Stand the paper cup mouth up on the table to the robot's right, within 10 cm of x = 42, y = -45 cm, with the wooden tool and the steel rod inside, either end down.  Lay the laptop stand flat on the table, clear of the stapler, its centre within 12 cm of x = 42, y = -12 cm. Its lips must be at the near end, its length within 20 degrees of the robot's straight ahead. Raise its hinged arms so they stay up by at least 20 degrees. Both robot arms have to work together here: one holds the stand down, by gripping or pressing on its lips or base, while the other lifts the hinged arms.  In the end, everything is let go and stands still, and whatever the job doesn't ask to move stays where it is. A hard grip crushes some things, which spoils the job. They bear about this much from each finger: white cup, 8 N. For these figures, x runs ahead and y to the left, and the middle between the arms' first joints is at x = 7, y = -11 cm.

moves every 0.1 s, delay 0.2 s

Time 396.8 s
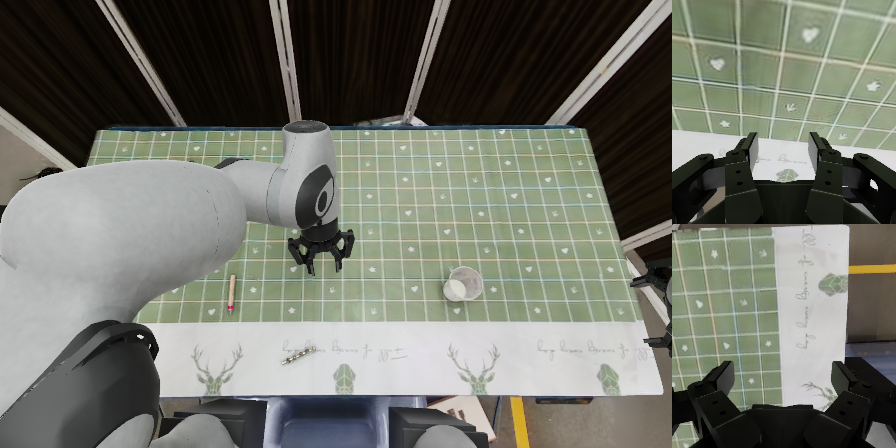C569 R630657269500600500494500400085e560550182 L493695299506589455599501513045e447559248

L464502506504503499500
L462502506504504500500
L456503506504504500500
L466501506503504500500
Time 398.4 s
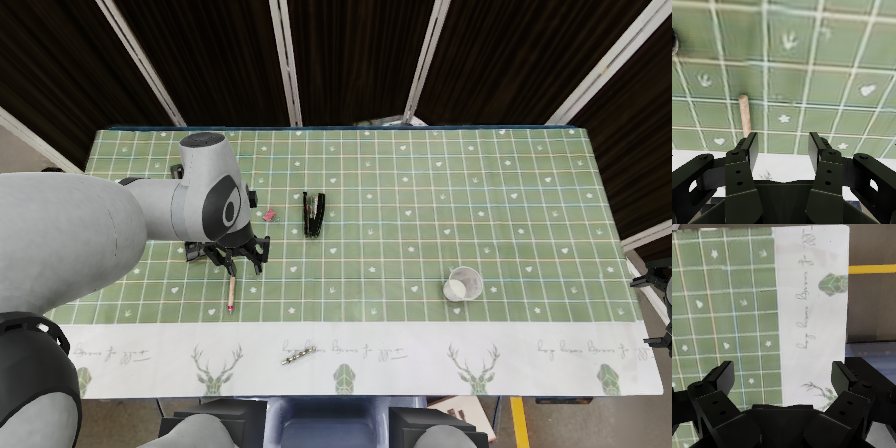C569 R630657269500600500494500400085e560550182 L450699299502591459600500506045e437555243

L481500508503503500500
L484500508503503500500
L486500508503503500500
L486500507502503500500
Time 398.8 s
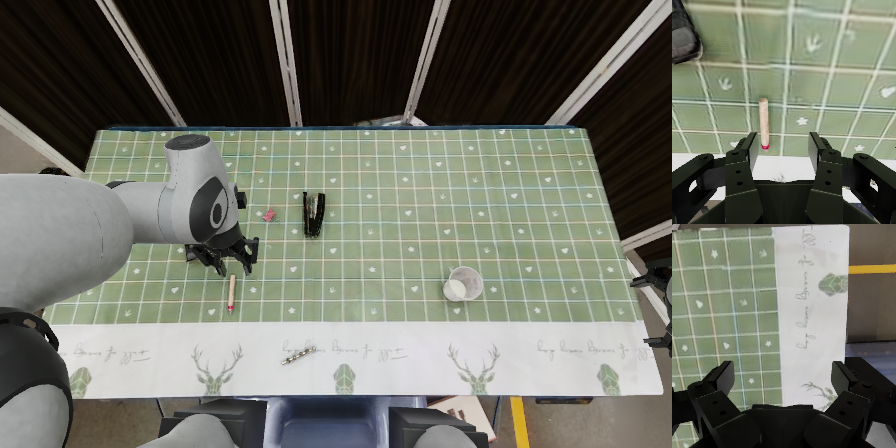C569 R630657269500600500494500400085e560550182 L445700300502592460600500505045e435555243

L486499507502502500500
L486499508502502500500
L489499508502502500500
L492499508502502500500
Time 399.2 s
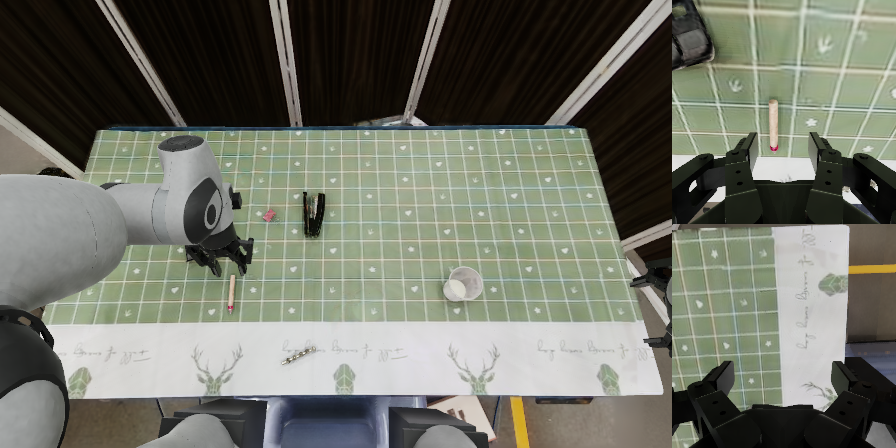C569 R630657269500600500494500400085e560550182 L442700300502592460600500504045e435555243

L494499508502502500500
L495499507502502500500
L496499506
L497499505
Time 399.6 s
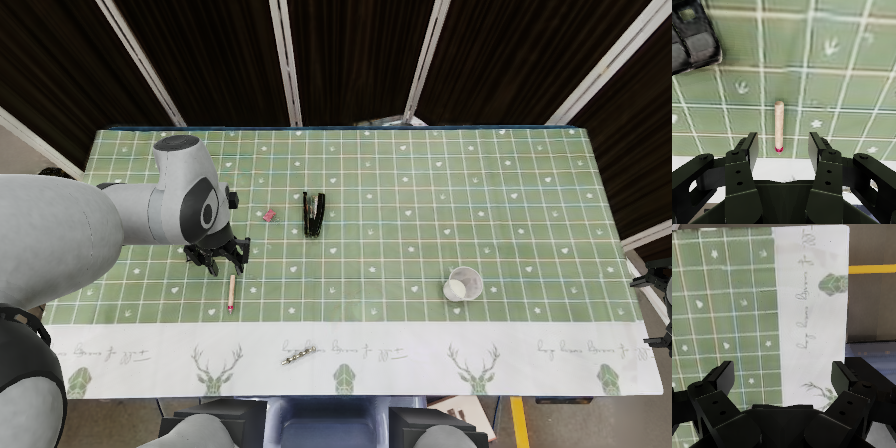C569 R630657269500600500494500400085e560550182 L441700300502592461600500503045e434555243

L499499504
L501499503
L501500502
L501500502
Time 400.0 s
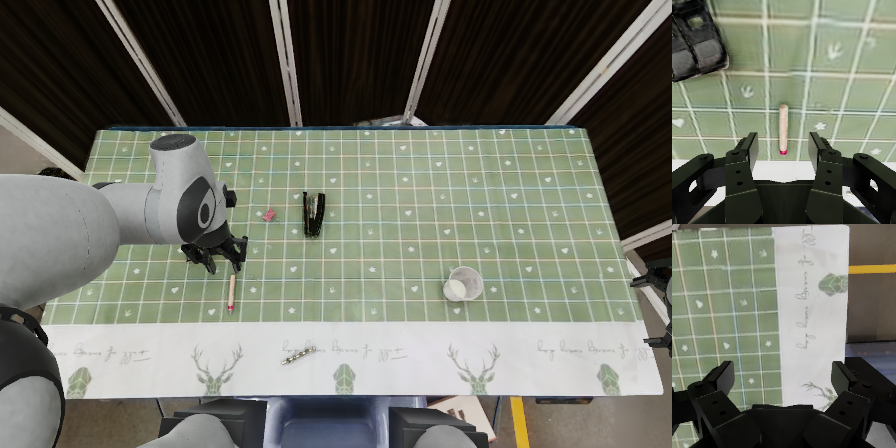C569 R630657269500600500494500400085e560550182 L440700301501593462600500503045e434555243

hold
hold
hold
hold
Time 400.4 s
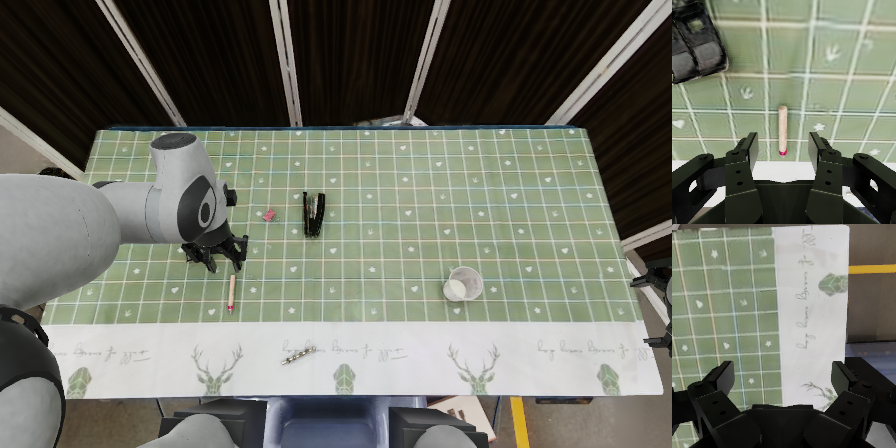C569 R630657269500600500494500400085e560550182 L440699302501593463600500502045e434555243

hold
L500512495
L501523491
L501535486500500500483
L501543483500500500483
L501539484500500500487
L502532486
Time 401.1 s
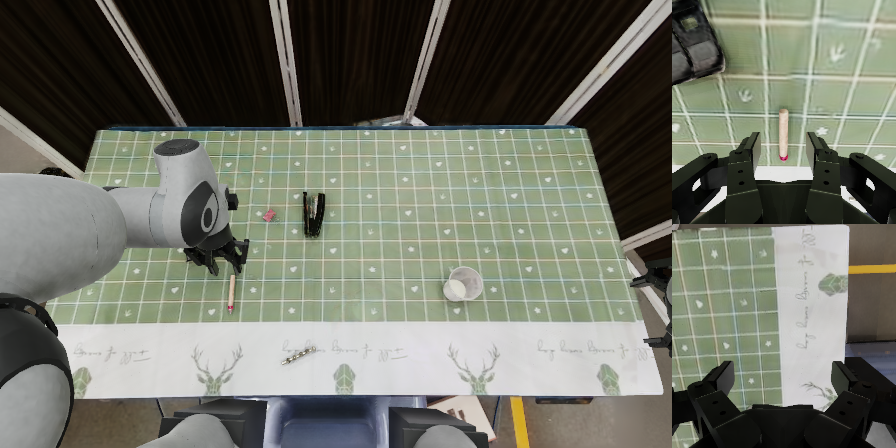C569 R630657269500600500494500400085e560550182 L439705299500593462600500502031e435556246

L503520492
L503511496
L503506499
L503503499
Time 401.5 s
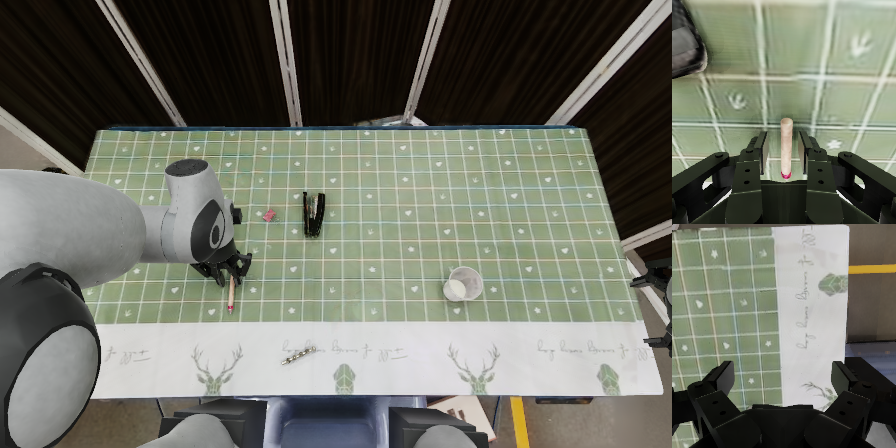C569 R630657269500600500494500400085e560550182 L439713296499592462600501502028e436559251

L503503498
L503503497
L503502498
L502501498
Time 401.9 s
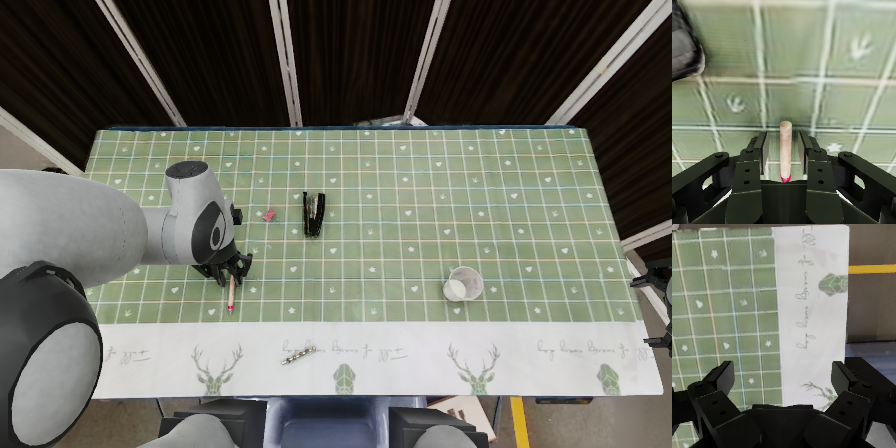C569 R630657269500600500494500400085e560550182 L439713296500593463600501502028e436559251

L502501498500500500472
L502501498500500500472
L501502498499500500476
L499501498499500500486
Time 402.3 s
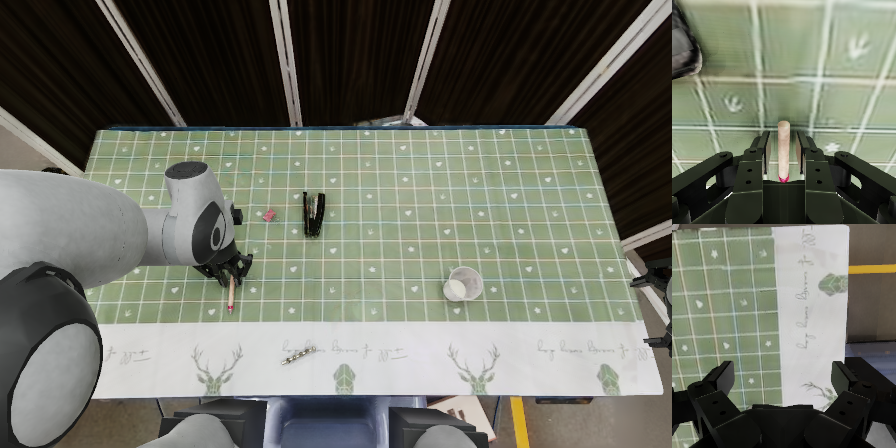C569 R630657269500600500494500400085e560550182 L440713296501593463600500502014e436559251

L499501498499500500491
L499501498499500500491
L499501498499500500491
L499501498
L499501498
L499501498
L499501498
L499488498
L499476498
L513462498502504497491
L526449499506509494491
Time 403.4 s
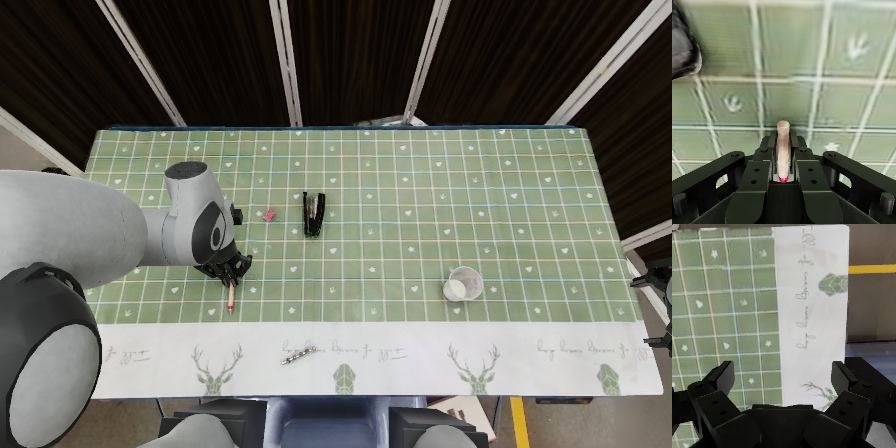C569 R630657269500600500494500400085e560550182 L440713296501593462600500502009e436558249

L539450500510513491491
L545455497512515490491
L537466495510513492491
L537473495511513492491
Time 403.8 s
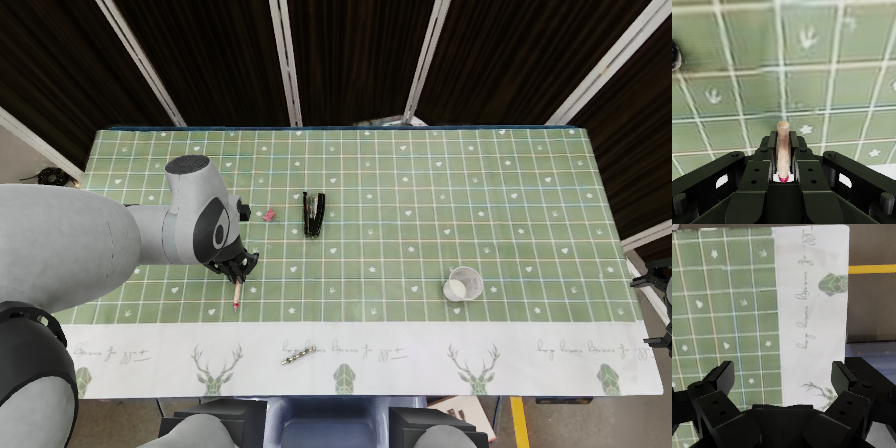C569 R630657269500600500494500400085e560550182 L449703297504594467599492491009e436554242

L538477498512514491491
L532481500511512492491
L535480500512513492491
L538479501513514491491
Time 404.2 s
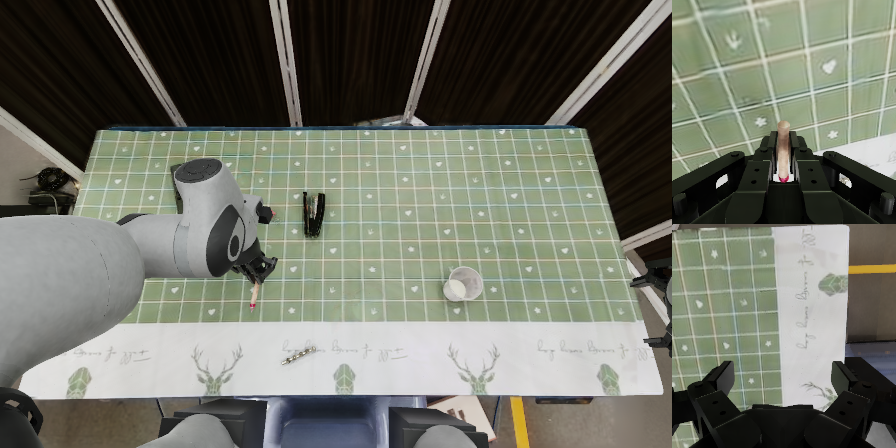C569 R630657269500600500494500400085e560550182 L461699295509596474596485477009e437551234

L534480501511512492491
L537478500512513492491
L539477501512514491491
L534479501511512492491
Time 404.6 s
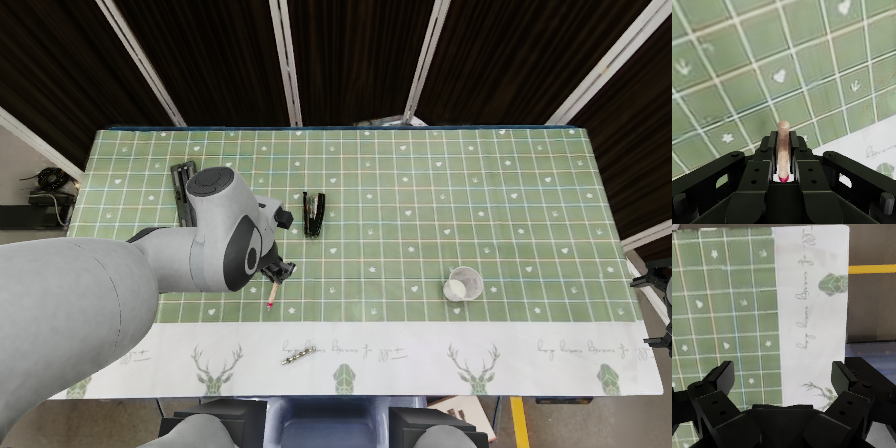C569 R630657269500600500494500400085e560550182 L472696295515597481591479464009e438550229

L536479500512513491491
L539478500513514490491
L534480500511513492491
L537479500511513492491
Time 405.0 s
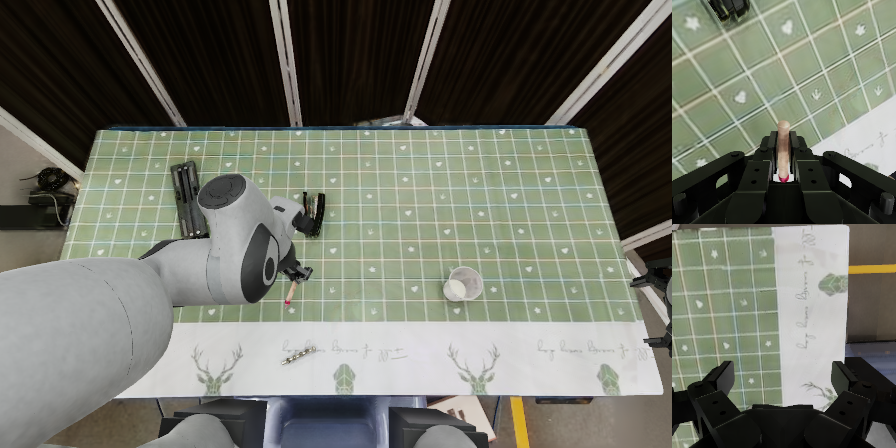C569 R630657269500600500494500400085e560550182 L483693295522597488583475450009e440549226

L540478501512514491491
L535479502511512491491
L539478502512513491491
L542477502512515490491
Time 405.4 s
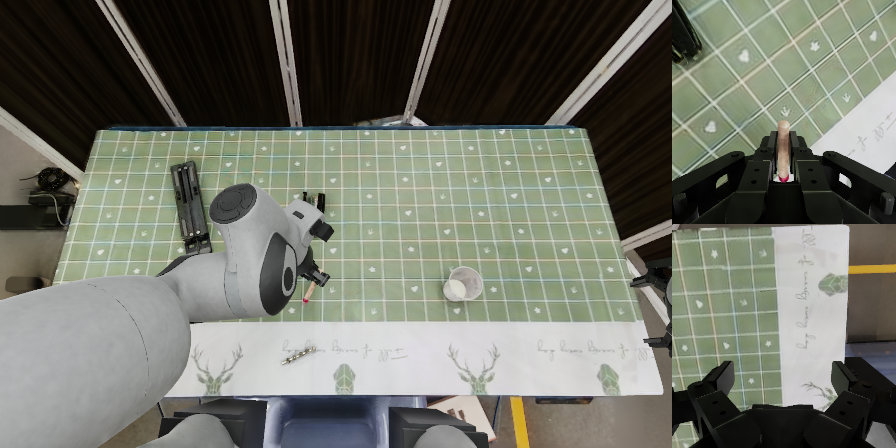C569 R630657269500600500494500400085e560550182 L494690294529595493573473437009e441549223

L538478503511513491491
L542477504511514491491
L546476504512514490491
L541478505511512491491
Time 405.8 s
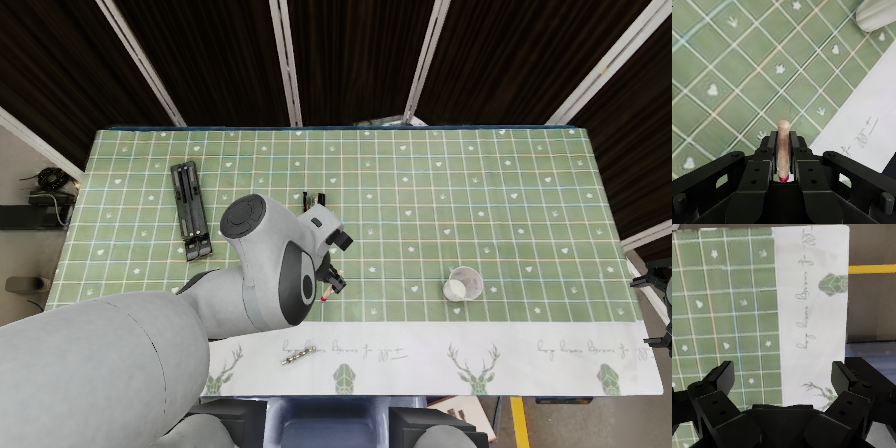C569 R630657269500600500494500400085e560550182 L504687293536593497562474426009e442549222

L544478504511513490491
L547479505511515490491
L542481506510513491491
L546482506511513490491
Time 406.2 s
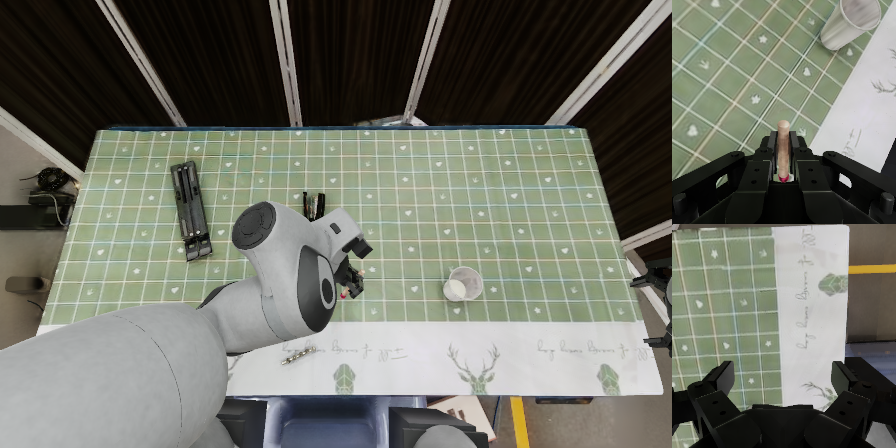C569 R630657269500600500494500400085e560550182 L515682292545589501549476416009e443549221

L549482506511514490491
L544484506510513491491
L547483506510514491491
L550482507511514490491
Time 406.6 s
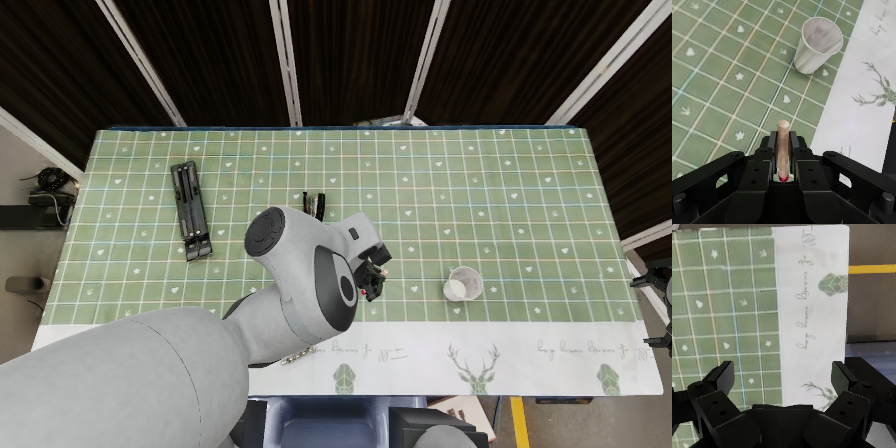C569 R630657269500600500494500400085e560550182 L526678291553585502535480408009e445550222

L545483507510512491491
L547483506510513490491
L546483506510513491491
L545483505510513491491
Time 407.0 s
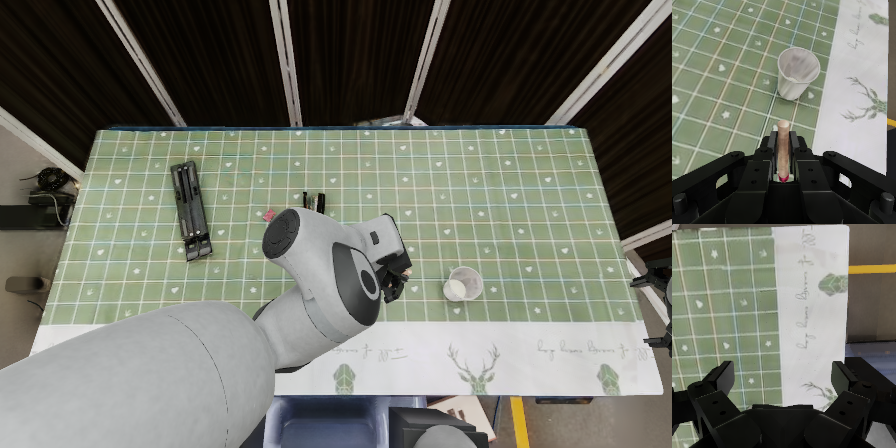C569 R630657269500600500494500400085e560550182 L537675291560580502521486403009e448551224

L536485505507509493491
L533486505506508493491
L530486504505507493491
L529485504505507493491
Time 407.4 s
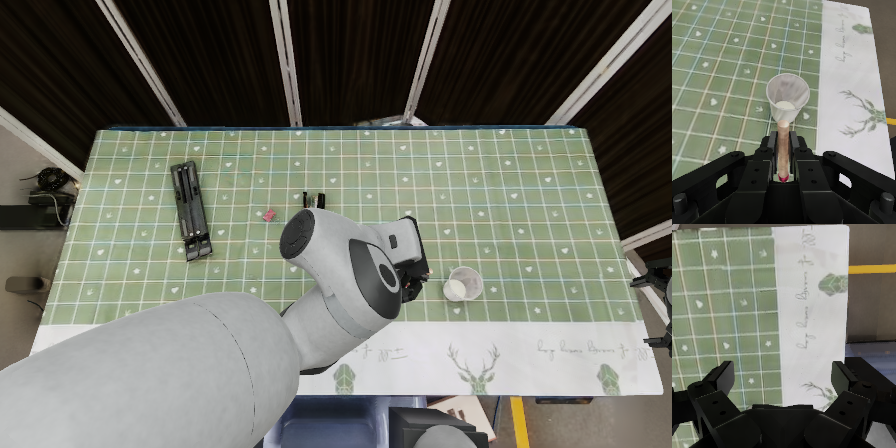C569 R630657269500600500494500400085e560550182 L545674291565576502511493401009e450552227

L527485503504507494491
L525486503503506494491
L524486502503506494491
L523486502503506494491
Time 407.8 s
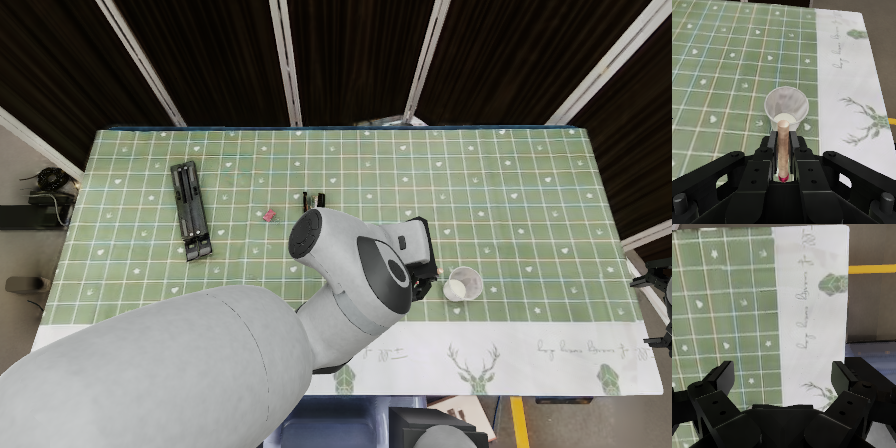C569 R630657269500600500494500400085e560550182 L550673291567574501506497400009e452552228

L523486501502506494491
L523485501502505495491
L520486501502504495491
L517487501501503496491
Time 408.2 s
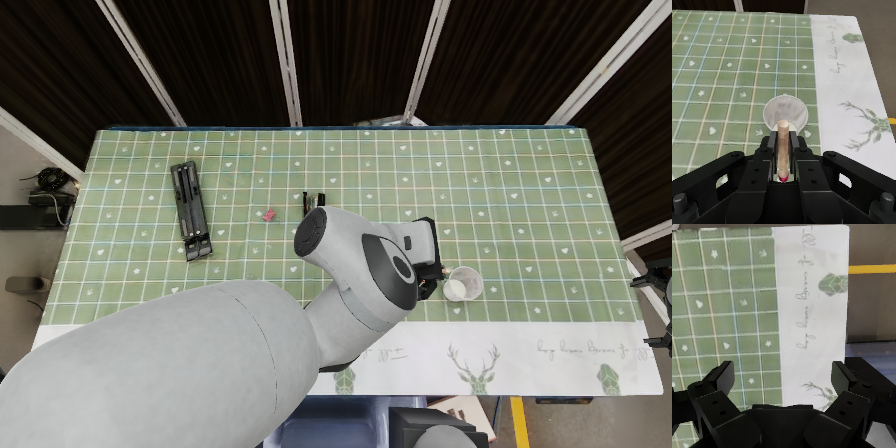C569 R630657269500600500494500400085e560550182 L553672291569572500502499400009e453553229

L514488501501503496491
L513488502500502496491
L513488502500502496491
L513488502500502496491
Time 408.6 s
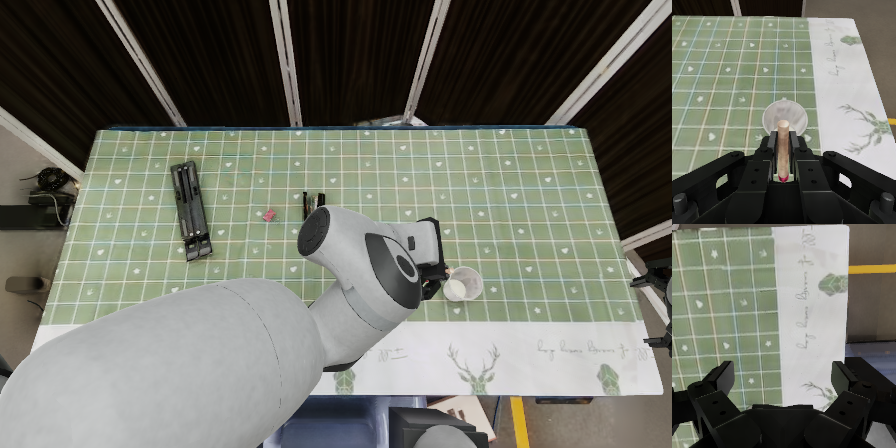C569 R630657269500600500494500400085e560550182 L554672291570572500501500400009e453553230

L511489502500502497491
L507493502
L503497501
hold
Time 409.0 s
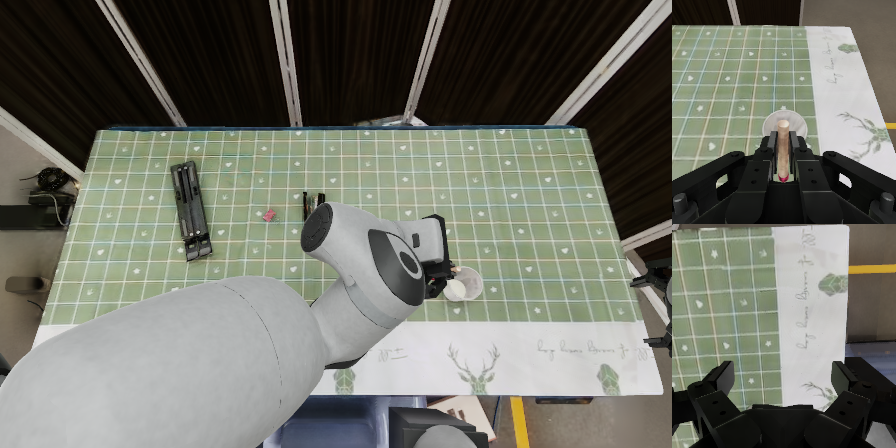C569 R630657269500600500494500400085e560550182 L557669292572569499499500400009e453553230

L498502500
L498502499
L499501499
hold
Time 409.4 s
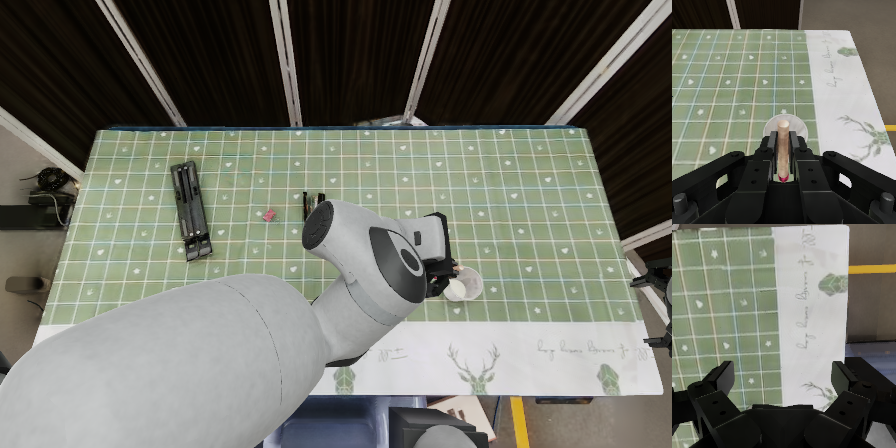C569 R630657269500600500494500400085e560550182 L557669292572569499499499400009e453553230

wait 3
L509500500
L520500499
L534501499
L545503499
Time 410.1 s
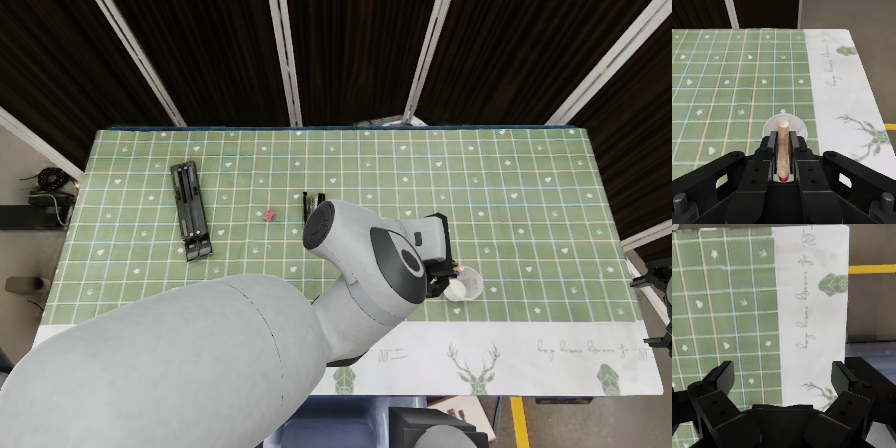C569 R630657269500600500494500400085e560550182 L558669291572569498498500400009e454554231

L546505501
L541519502500497502491
L535532504500496502491
L526535505500496501491
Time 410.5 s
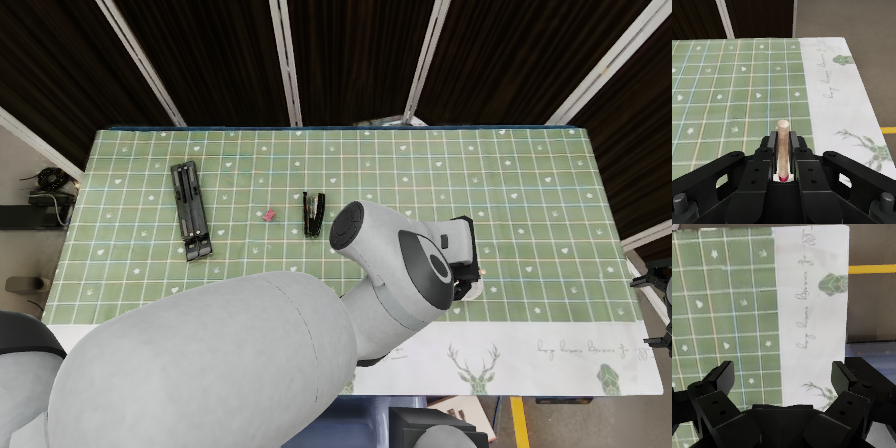C569 R630657269500600500494500400085e560550182 L570669289573569497495500400009e459557234

L516541507500496501491
L508545507501496500491
L504541507501496500491
L501538506501497500491
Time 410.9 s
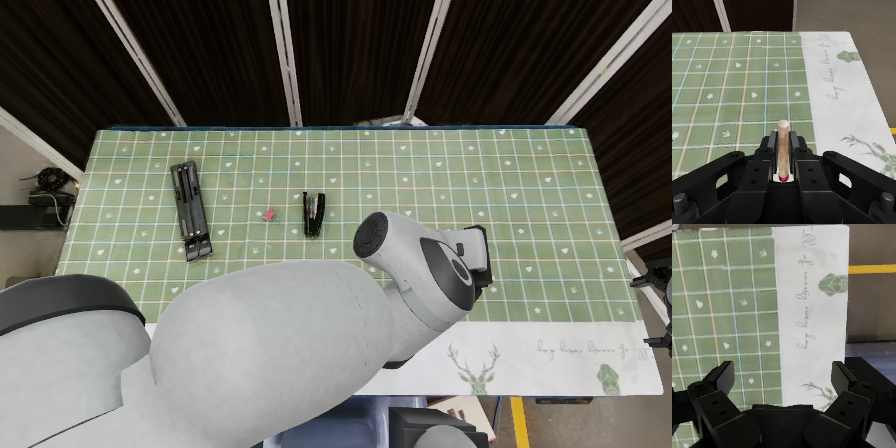C569 R630657269500600500494500400085e560550182 L575680289572569496496499400009e466562240

L499534506501497500491
L498527507502497500491
L498521507502497500491
L500512507501497500491
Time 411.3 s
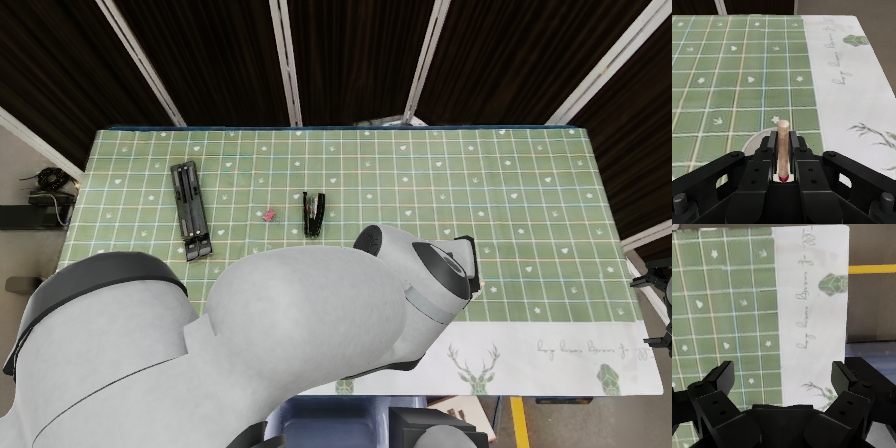C569 R630657269500600500494500400085e560550182 L574691289572569497497499400009e470567245

L501505506
L502501506
L502499505
L501499504
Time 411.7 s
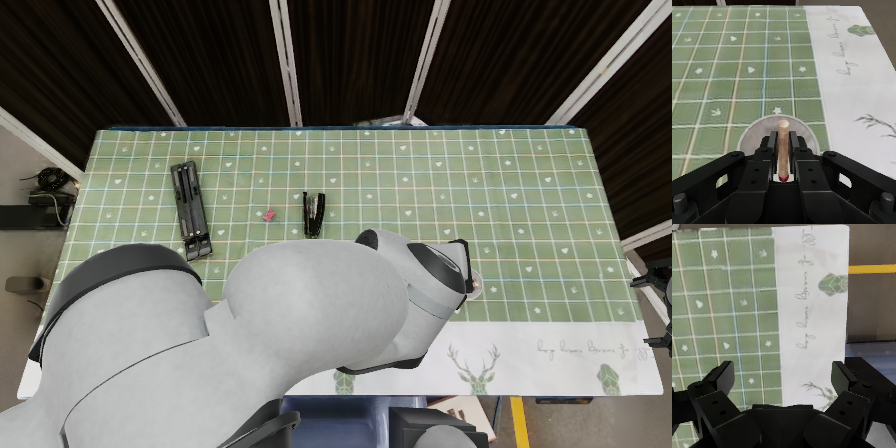C569 R630657269500600500494500400085e560550182 L574695290572569497497499400009e471569247

L500499504
L500500503501498501514
L500501502501499501510
R489504506500499501460 L501501500500499501509
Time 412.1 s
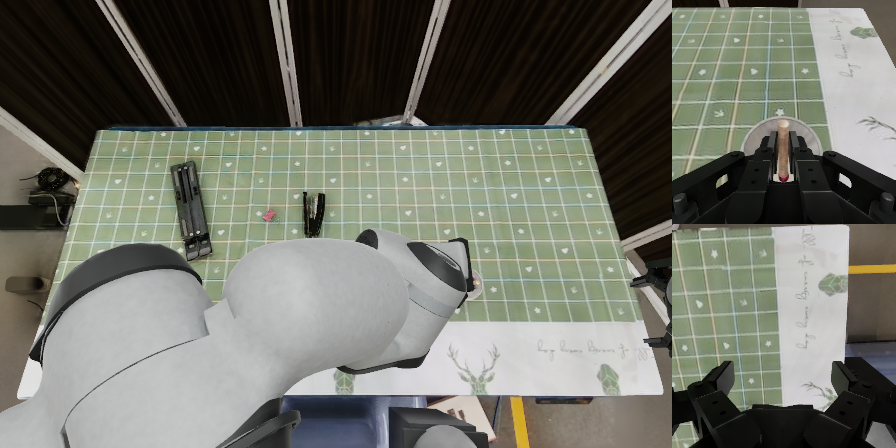C569 R630657269500600500494500400085e561550182 L574694291572569499498500400010e472569247

R479507512500498502460
R467511519500497503464 L499493499
R457514523499497504473 L497484500
R453516524499497504482 L495477500
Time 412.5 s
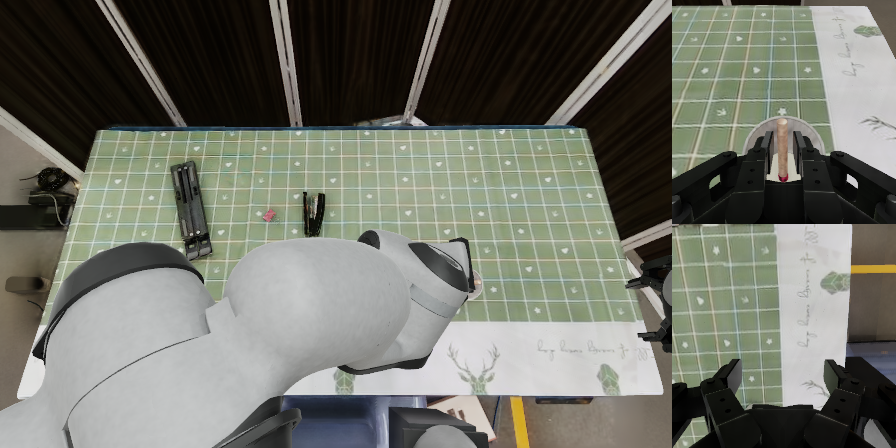C569 R627658272499600500496500400064e561550183 L574695291572570499499500400019e471569248

R464513517500499502491 L494478499
R465513516500499502500 L486474498500502501500
R465514517501499503500 L477472496500503502500
R459515521502499503500 L469469495500504503500
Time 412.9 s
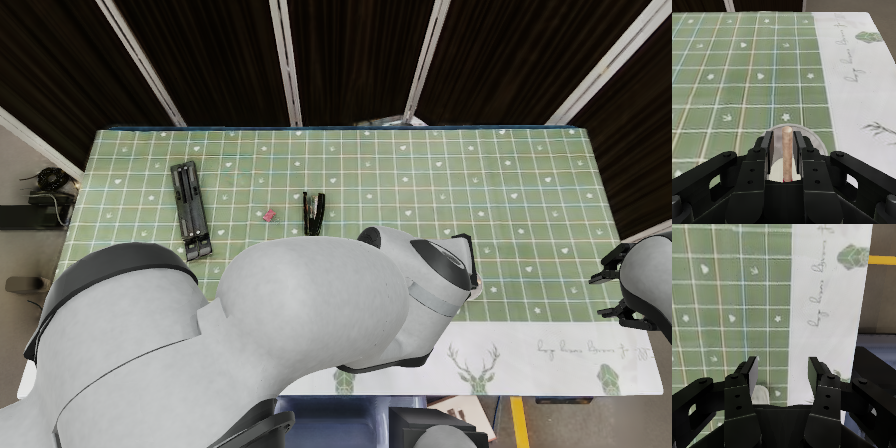C569 R616661278496600497501497400045e562549186 L575690292572569500499501400019e470568247

R468514518 L472474492499504503500
R465515517502499502500 L464482491500507504500
R463516516502499502500 L455491490500509505500
R457518516502498503500 L446497491500511506500
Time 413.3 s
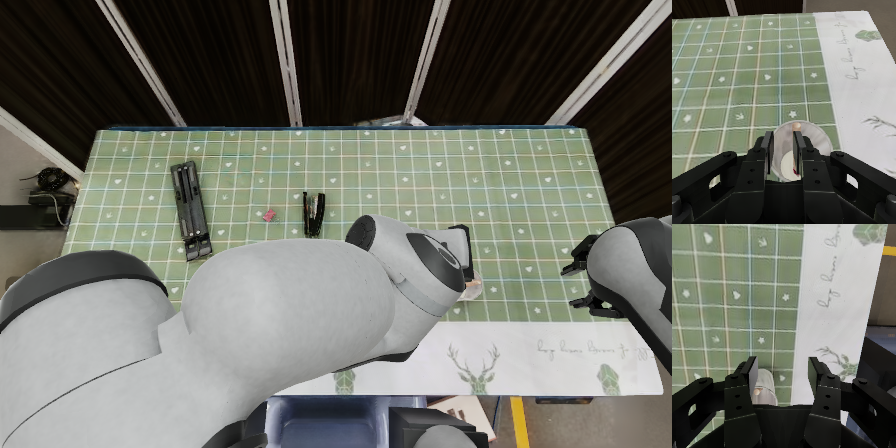C569 R606664282493600496504496400045e563549188 L569685295570571501496505400019e466564244

R466515513 L454498491499509505500
R464516510502499502500 L452497491499509505500
R462517508502499502500 L451497490500510505500
R456518507503499503500 L447497490501512506500
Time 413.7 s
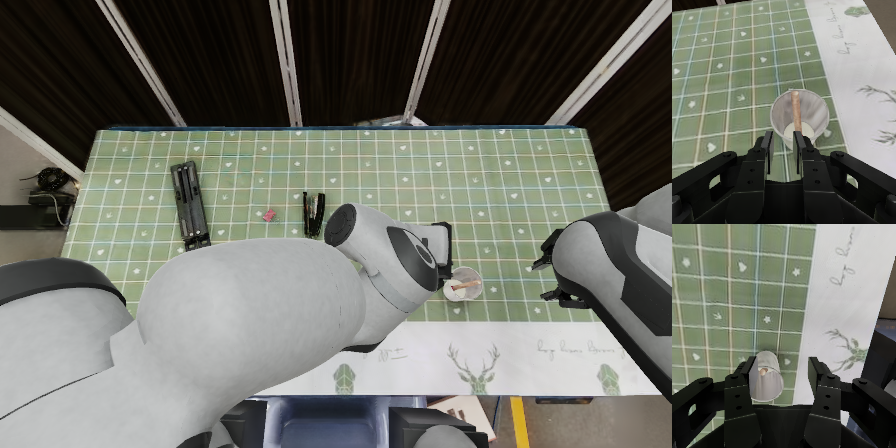C569 R595667286490599495508496400045e563549190 L558686297566575498487508401019e461561242

R464515506503500502500 L456496489500510505500
R463516503503500502500 L454496490500510505500
R461516501503500502500 L451497490501512505500
R455517500503499502500 L445498491501513506500
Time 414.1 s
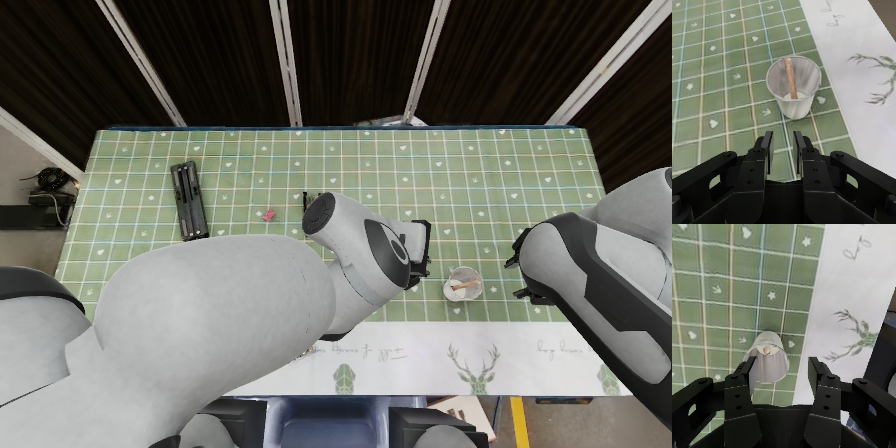C569 R584671287487599494511495401045e563548192 L547687298562578495479510403019e457558240

R464514500503500502500 L454497490500511505500
R462515499503499502500 L453497490500510505500
R460515498503499502500 L451498489501511505500
R455517498503499503500 L446499489501513506500
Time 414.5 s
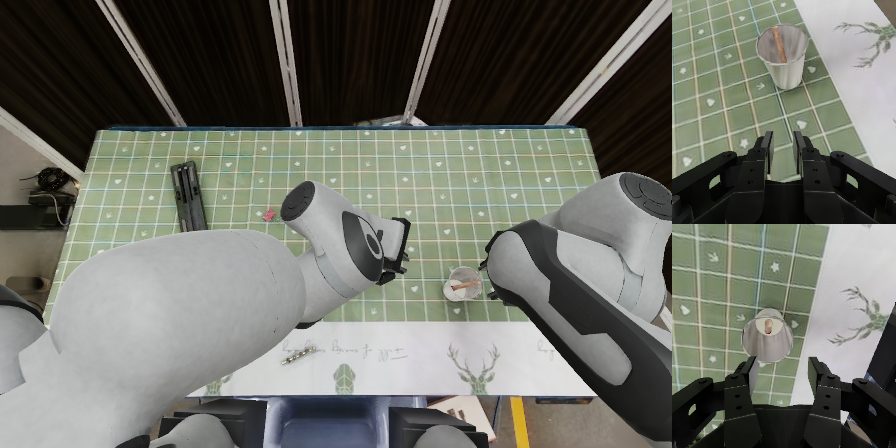C569 R573674287484599493515495401045e563548192 L535688300557582492469512406019e454556239

R464514498502500502500 L455498488500510505500
R463515498502500502500 L454497488500510505540
R462516499502500502500 L452498488501511506540
R457518498503499502500 L447499488501513507540
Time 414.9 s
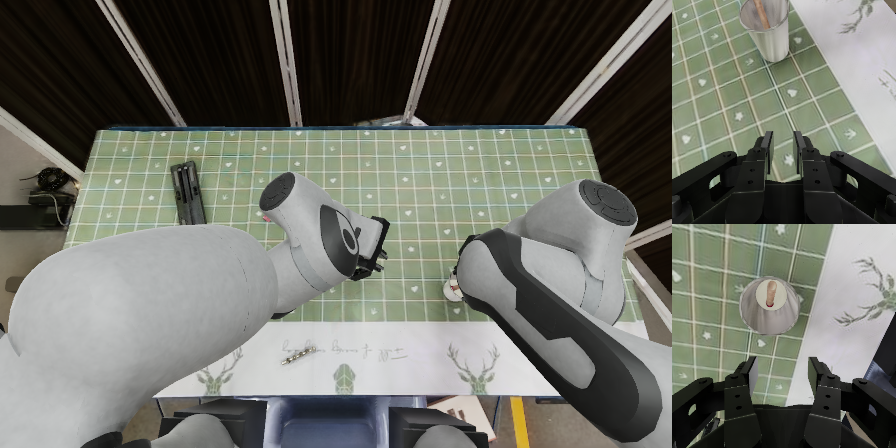C569 R561677286482598492518495402045e563548193 L524690302552585491460514409023e450555238

R466515499 L456497487500510505540
R465516498502500501500 L454497488500510505540
R463516497502500502500 L451498488500511506534
R457518497502499503500 L446499488501512507525
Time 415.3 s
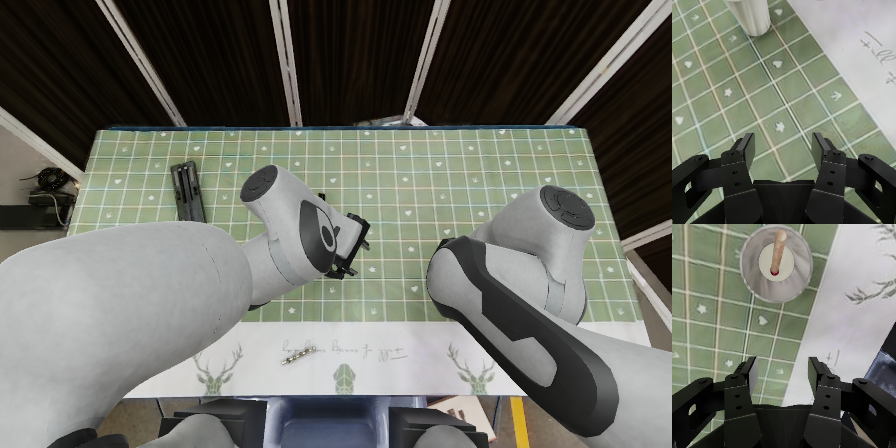C569 R550680285479597491522496402045e563548196 L512691304547588490451516414060e447554237

R467516498 L456498487500510505516
R466517495502499501500 L455498487500510505507
R465517494502499502500 L453498486500511506500
R460518492502499502500 L447499487500512507500
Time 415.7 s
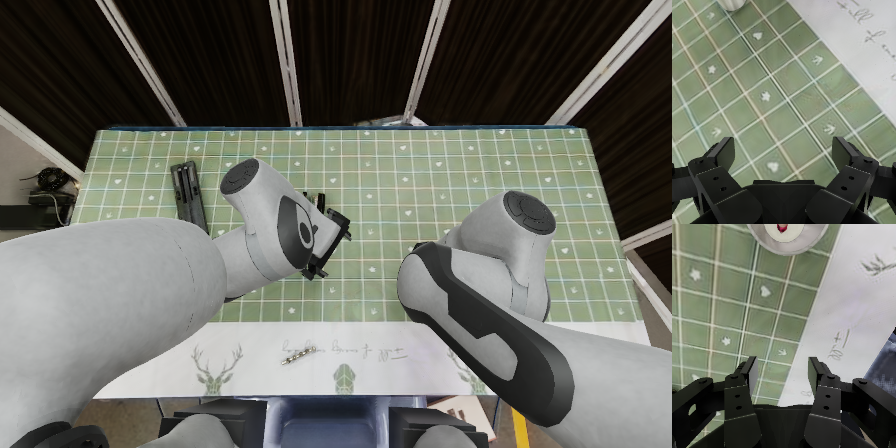C569 R538684284476597490525496403045e561548200 L501692306541591489442517420085e445553236

R470516493 L457498486499509505500
R470516490503498501500 L455498486499509505500
R469516487503498502500 L453498486500510505500
R464517484503498503500 L448499487501511507500
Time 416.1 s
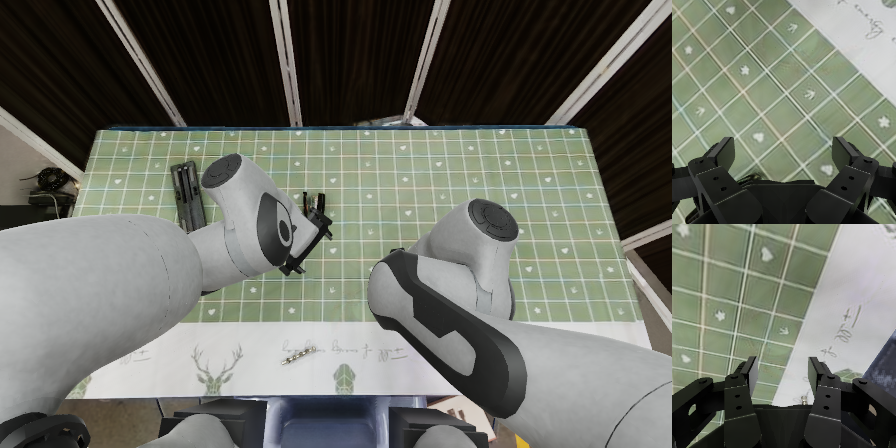C569 R527687282474596488527496404045e560547204 L489693307535593489434516426085e442553236

R473515487503498502500 L458498485499509505500
R474515484503498501500 L456498486500509505500
R474515482503498501500 L455499486500510506500
R469516478503497502500 L449500487501511507500
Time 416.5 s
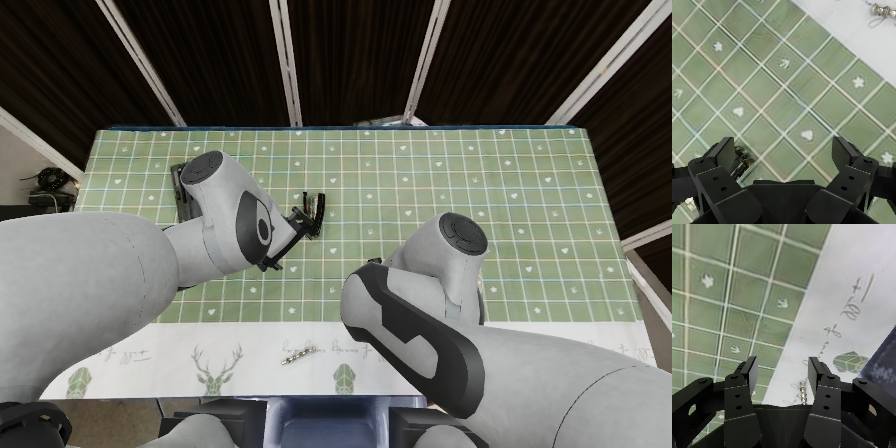C569 R516690277471595487530496405045e557547207 L477694309529595490427515433085e440552235

R478514483503498501500 L458499486500508506500
R478515482503497500500 L457499487500508506500
R477515481503497501500 L455500488501510506500
R472516478503497501500 L450500489502511507500
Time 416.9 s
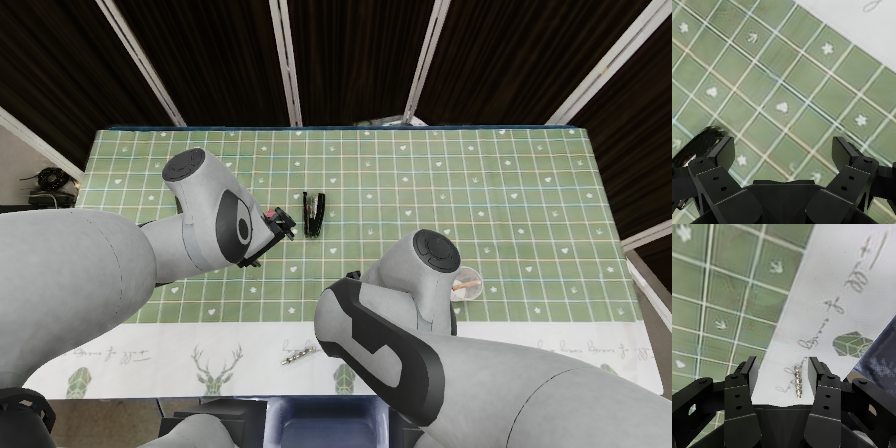C569 R506693271469594486533497406045e554548209 L466696310523597490420513441085e438552235

R480514483503498500500 L459500488502508505500
R479515482503498500500 L457500488502508506500
R477515482503498501500 L456501489503509506500
R472515480503497501500 L450501490503511507500
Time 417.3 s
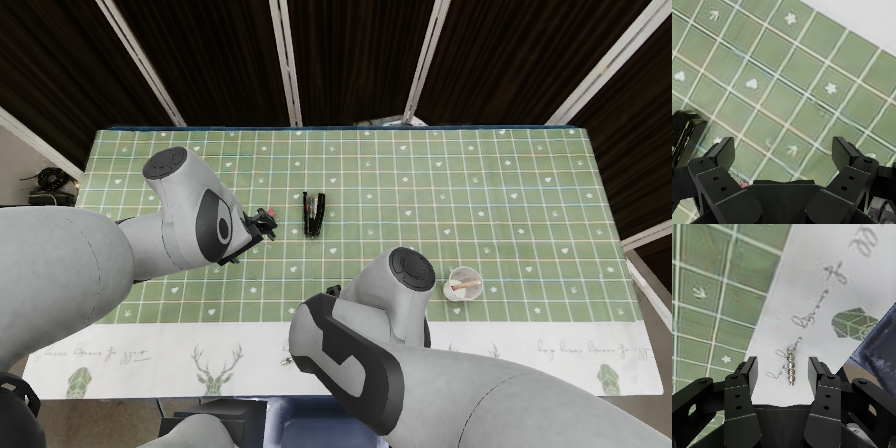C569 R497695264466593484536497407045e550548211 L454697312518598491415511449085e436552236

R479513487503498500500 L460500489502508506500
R489511495503499499500 L459501489502508506500
R499508503504500498500 L457502489502509506500
R505506507504501498500 L455503490503510507500
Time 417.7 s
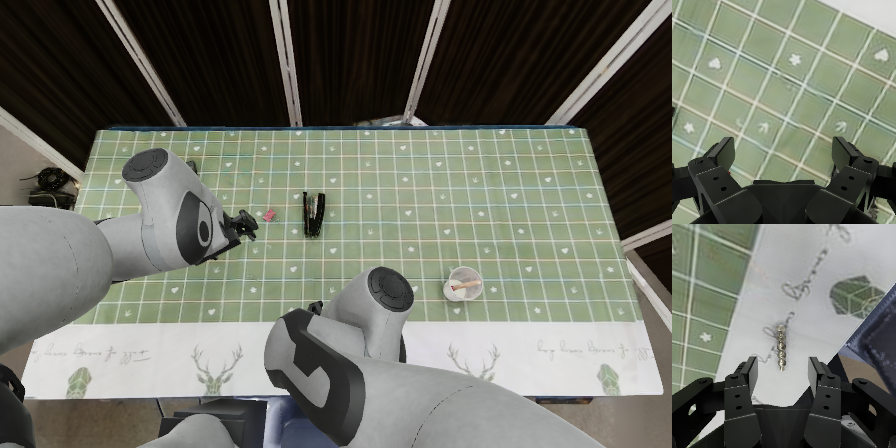C569 R488698258464592482539497408045e547548212 L442697313512599494410508458085e434552236

R506505507504501498500 L461503489502508506500
R506504506504501499500 L466503488501507505500
R505504504503501499500 L471504488501506504500
R504503501 L474504489501506504500
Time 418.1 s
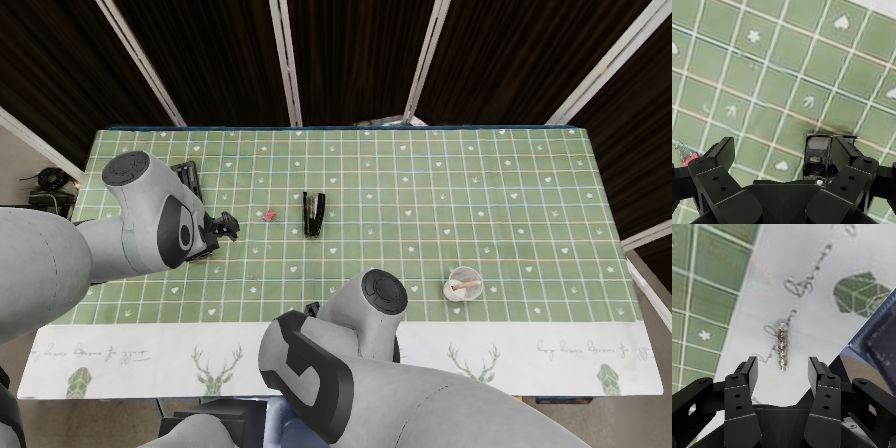C569 R488699259465592484539499408045e545549213 L431698315506600498406505466085e432552236

R503502499 L476505489500505504500
R502500499 L479505488500504504500
R502499499 L482505488499503503500
R502499499 L484505488499503503500
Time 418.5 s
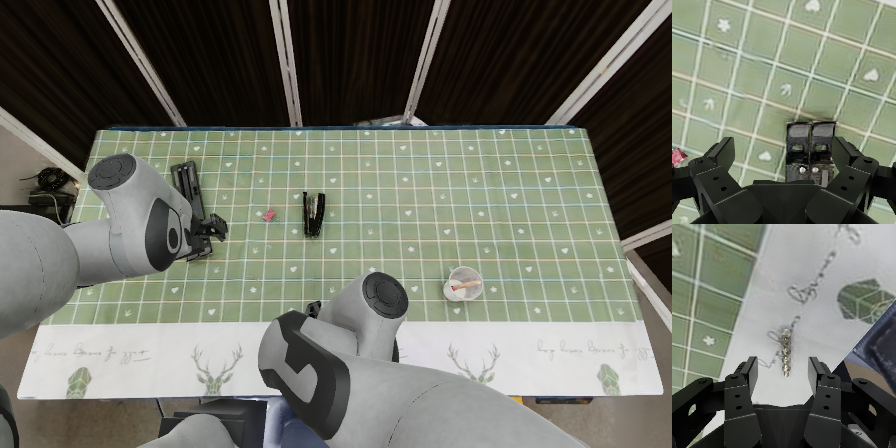C569 R489700260466593486538500408045e544549214 L425698315503600500404503471085e430552236

R502499499 L485505488499502503500
R502499499 L485505488499502503500
L485505488499502503500
L488504488499502502500
